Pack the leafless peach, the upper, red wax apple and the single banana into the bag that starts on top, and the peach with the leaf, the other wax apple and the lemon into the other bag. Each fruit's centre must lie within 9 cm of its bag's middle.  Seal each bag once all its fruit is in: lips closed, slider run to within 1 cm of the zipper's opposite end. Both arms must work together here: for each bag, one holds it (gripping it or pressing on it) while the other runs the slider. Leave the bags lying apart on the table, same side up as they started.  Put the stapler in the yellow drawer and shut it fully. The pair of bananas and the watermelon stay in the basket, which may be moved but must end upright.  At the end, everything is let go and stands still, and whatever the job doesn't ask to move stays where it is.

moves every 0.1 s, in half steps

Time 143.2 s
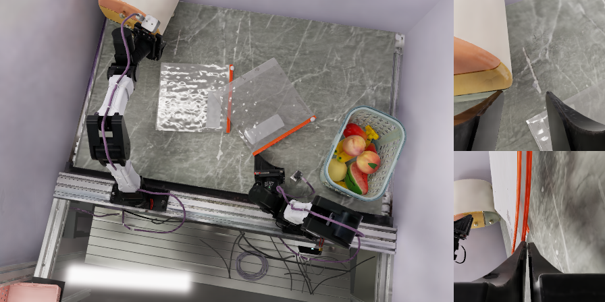C579 R530831311503529596515594471004 L447808408546543578586501448047

R532522482497504490497 L640494481484504515500
R525518487498504491497 L639494487485508517500
R522518489498504491497 L639510490481510518500
R522516489499504493497 L633550489471512521500
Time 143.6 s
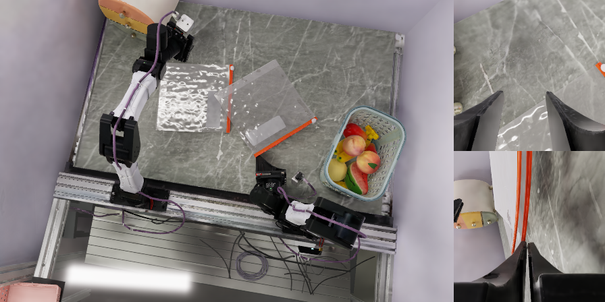C579 R531832310503530595516594470004 L472805406550550571580505440047

R521514491499504493497 L632582485463514525500
R518514490499504493497 L630602479460518530500
R513510494501502494497 L628602476458522531500
R507506496 L628598473458526534505
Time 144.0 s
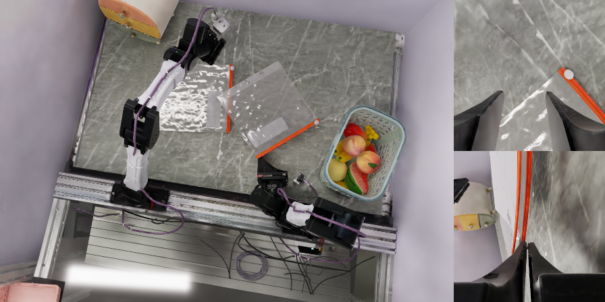C579 R533833309505530595518594469004 L495818404551567554571502430047

R506504498 L625596470459528536505
L578574470469520528500
R496498501 L531556465476510522500
R496498501 L487536465483502517500
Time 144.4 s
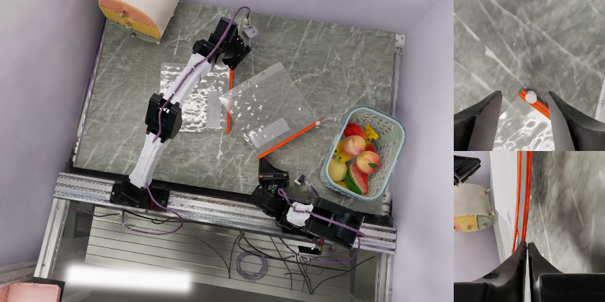C579 R534833309506530595518593470004 L511828401549579538562499422051

L480506488493498511500
L486498501
L489494506
L494492508
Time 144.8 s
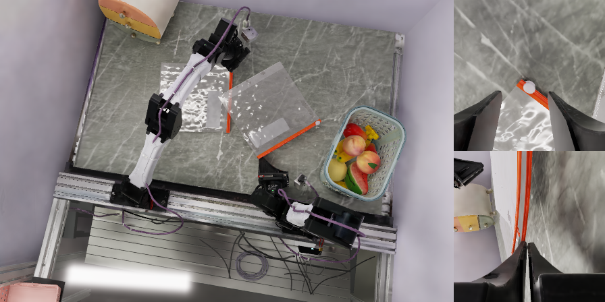C579 R534833309506530595518594470004 L509829399546581536562499422051

L496496508
L498504504
L500508500
L503508500
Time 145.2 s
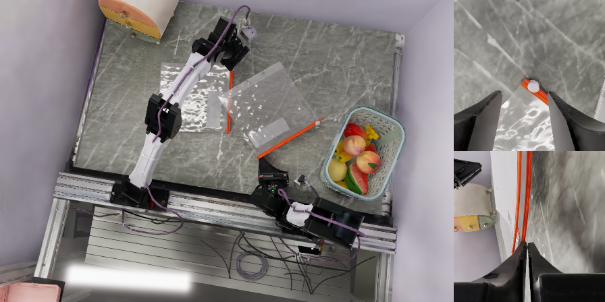C579 R534833309506530595518594470004 L508828400546581538563501422051

L503508500
L503506500
L502506499
hold
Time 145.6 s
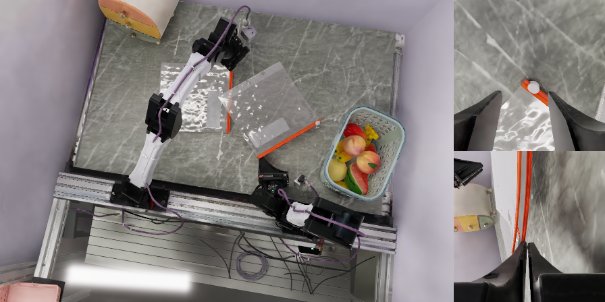C579 R534833309506530595518594470004 L508829400545581537563501422051

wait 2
L501518502
L500538503
L501556504
L498570504
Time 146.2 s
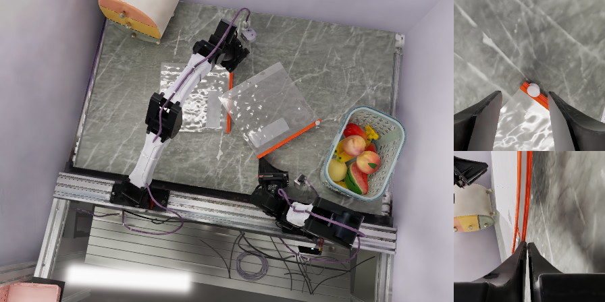C579 R534833309506530595518594470004 L508833400545582536563500422051

L501560507
L500552510
L502548509
L501546507
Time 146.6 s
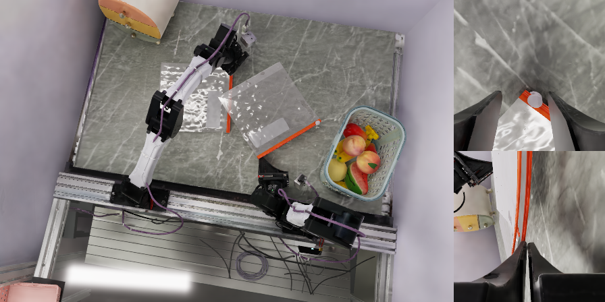C579 R534833309506530595518594470004 L508840400545581537563500422051

L488536494
L474528480
L454516465
L437516448
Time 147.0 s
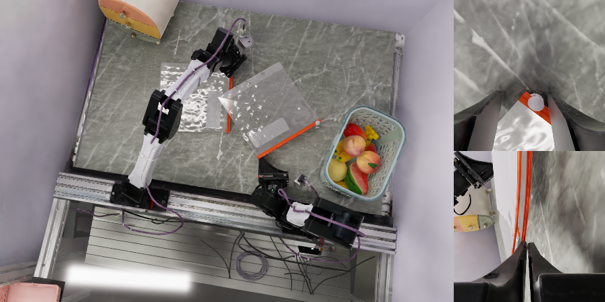C579 R534833309506530595518594470004 L507842399548578539563501422051

L424518441494498505500
L423520437492498506500
L423520434492500506500
L421522428492502506500
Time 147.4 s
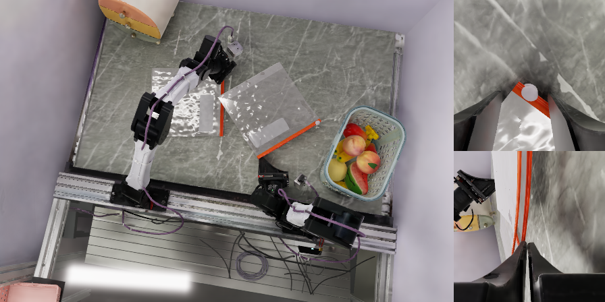C579 R534833309506530595518594470004 L497842393548578541564501423051

L417522423491502508500
L417524421491502508500
L417524418488502507500
L417524418488502507500
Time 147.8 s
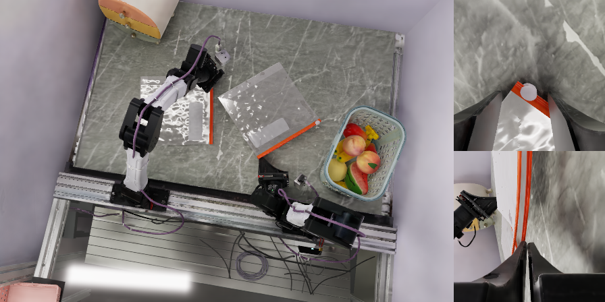C579 R534833309506530595518594470004 L487842385548577542564502423051

L418526415488502507500
L420526415488502507500
L426526419488502507500
L433526421487504506500
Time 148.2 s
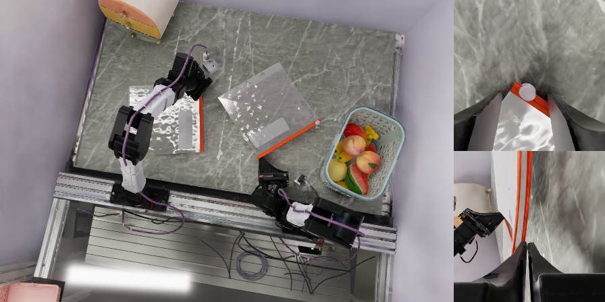C579 R534833309506530595518594470004 L477842378547578542564503423051

L433528421487504506500
L430528418487504506500
L446528428487502506500
L465528441487502506500
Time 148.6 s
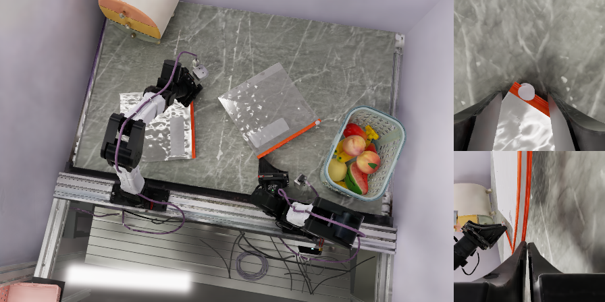C579 R534833309506530595518594470004 L469842373547577543564503423051

L486506457487504506500
L495486463485504507500
L499466467485502507500
L504446473488502504500
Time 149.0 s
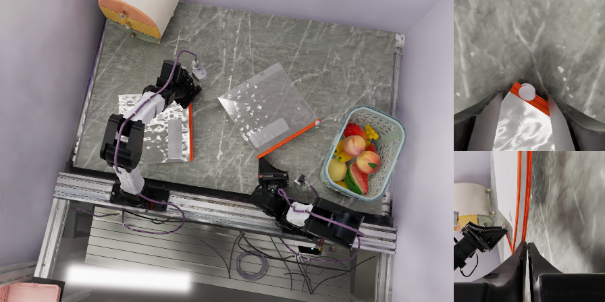C579 R534833309506530595518594470004 L468842370545581538564500423051

L495442453484482508509
L489444424476464512509
L482452393467448517514
L475464378461436519508
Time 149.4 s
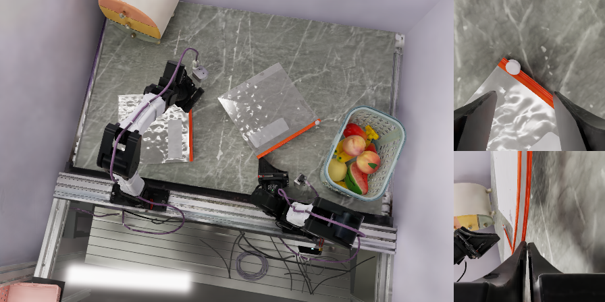C579 R534833309506530595518594470004 L467834363536586536573498431064

L466476370456428523514
L460486365453424525509
L456488360452424526514
L454486362452424526509
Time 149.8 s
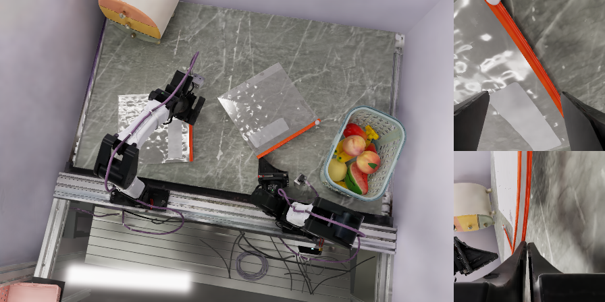C579 R534833309506530595518594470004 L464832346517595525590496457080

L456480363455422527514
L457474365457422527509
L467474400471442521506
L477476434481460515500
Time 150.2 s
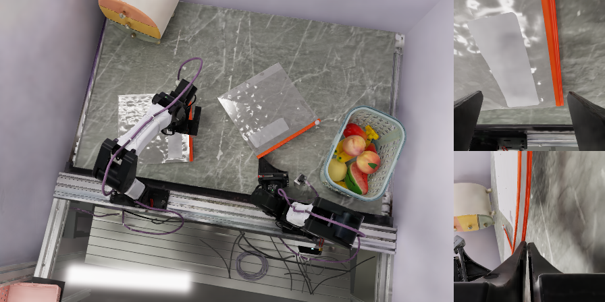C579 R534833309506530595518594470004 L460830330501600509599500486091

L484482464492476509500
L491484479497486505500
L494484487500492503500
L496484488500494503500
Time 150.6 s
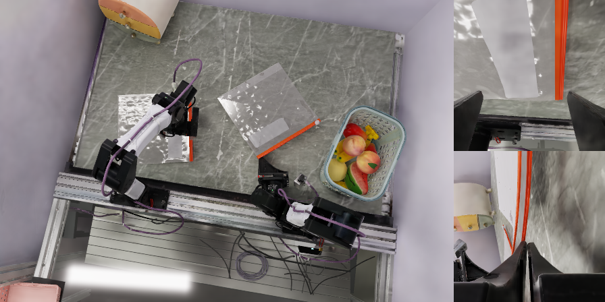C579 R534833309506530595518594470004 L459830328498600506600502492091

L495486491
L498490494
L497496497
hold
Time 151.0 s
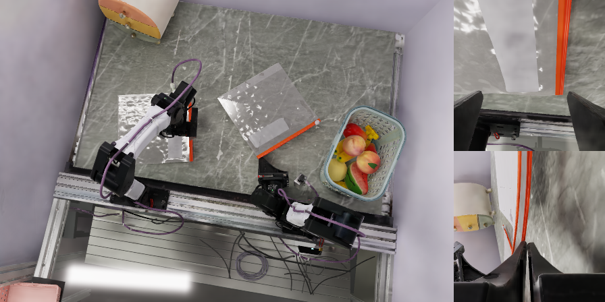C579 R534833309506530595518594470004 L459828327497600506600503494091

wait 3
L506524508502496499500
L514546514502490499500
L518562519500484500500
L517576517497484503500
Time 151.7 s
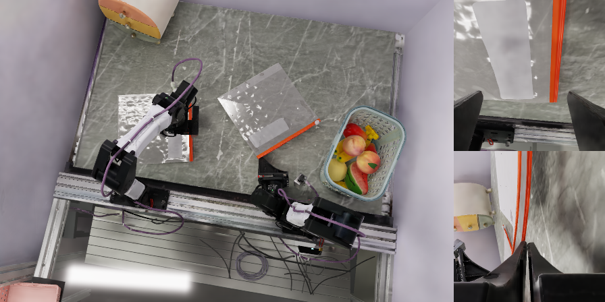C579 R534833309506530595518594470004 L461831329498600508600502498091

L512576511495484504500
L507568505497488503500
L504556502498492501500
L502552499498494501500
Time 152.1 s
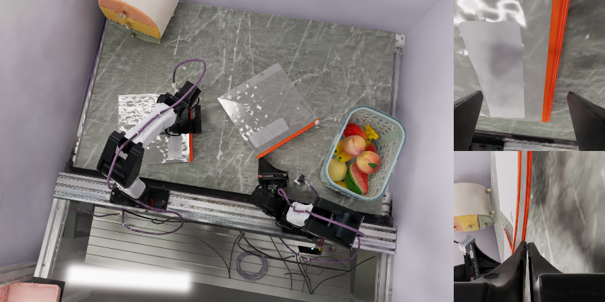C579 R534833309506530595518594470004 L462837331497600508600502503091

L497546497
L496544493
L495544491495498504500
L494544489494498502500
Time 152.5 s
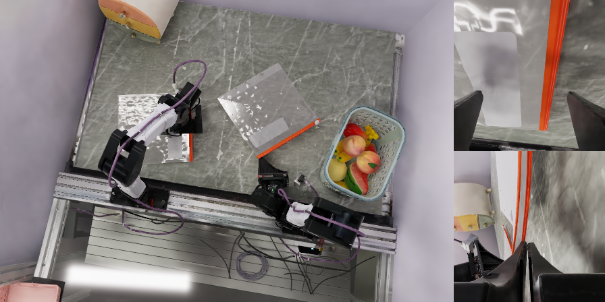C579 R534833309506530595518594470004 L463840332498600509600502504091

L493548488493500504500
L493542488493500504500
L493534488494500502500
L493530488494500502500
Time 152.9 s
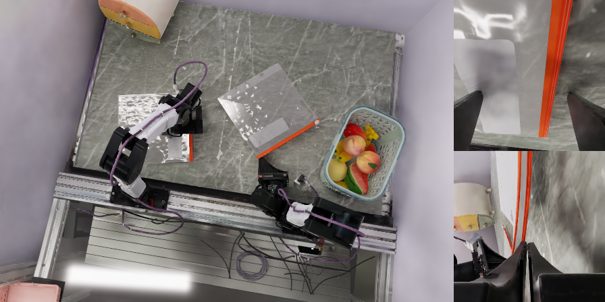C579 R534833309506530595518594470004 L463842332498600509600502505091

L491526486494500502500
L491524486494500502500
L491524486493500504500
L493522488493500504500
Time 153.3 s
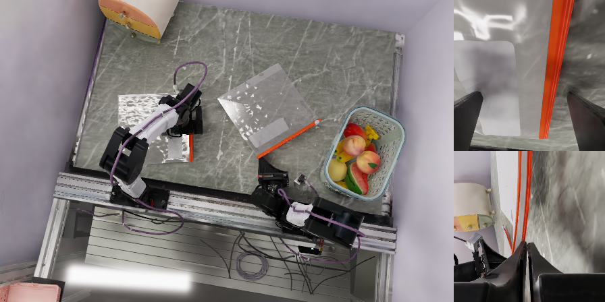C579 R534833309506530595518594470004 L463843332498600509600502505091

L493522488493500504500
L493520488494500502500
L493520488494500502500
L493520488493500504500
L493520488493500504500
L493520488494500502500
L493520488494500502500
L493520488493500504500
L493520488493500504500
R488500536500498500497 L493520488494500502492
R477500573500494500497 L493520488494500502492
R464498604500490500497 L493520488494500502489
R454488618503486503497 L497520490493500501494
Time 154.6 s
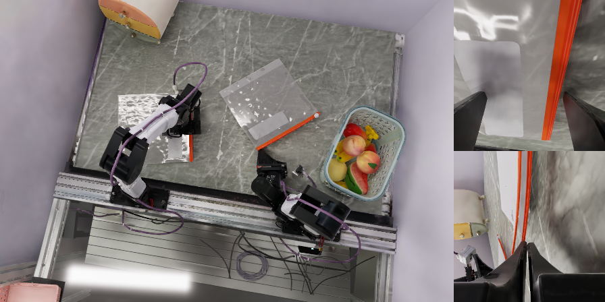C579 R533836319508533594520592466004 L462843332495599509600504505081

R439476615506478508497 L498518488494500499500
R437474613507476505497 L501518489493500498500
R443482611505478503497 L501514489494500487500
R449486609503480500497 L501510489494500474500
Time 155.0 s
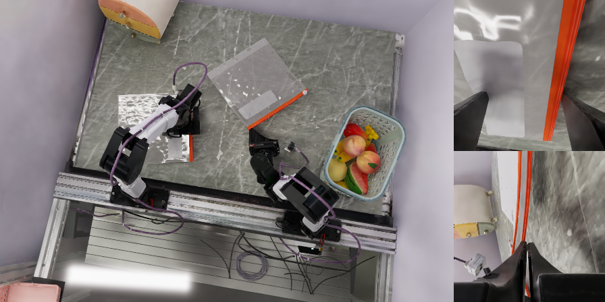C579 R524833337501531595519593470004 L461843332496599510600504505079

R455496604502482499497 L503506487495502463500
R461504594499482498497 L503504487493502457500
R470524574495484494497 L504504486493506457500
R479538556491488492497 L504504486495508455500
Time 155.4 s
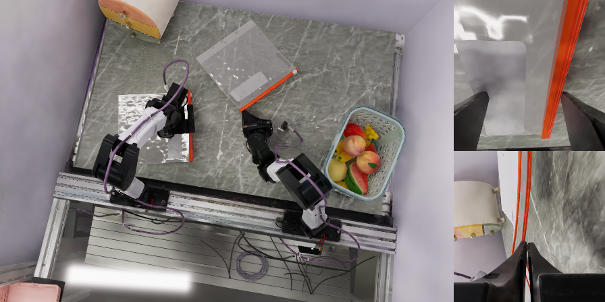C579 R518832352495530595520594472004 L461841332514598511599485508078

R488550536483490485497 L503506485496510457500
R496558524478494482497 L503506485497510456500
R500544513480496485497 L503506485497512456500
R505534506487498490497 L503506485497512456500
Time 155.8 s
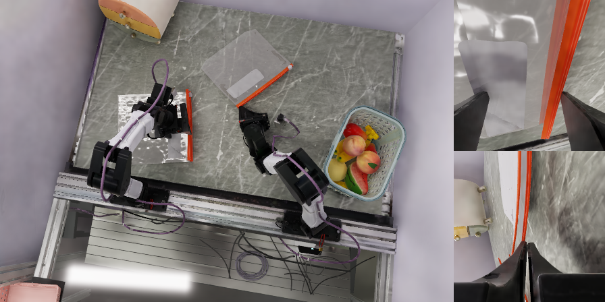C579 R516835356495536593525591467004 L460839332534593512593465509078

R510532500489498493497 L503506485499512457500
R513532497491498492497 L505506483499514457500
R513532497491498492529 L505510483500514469500
R513532497492498494529 L507514484499514480500
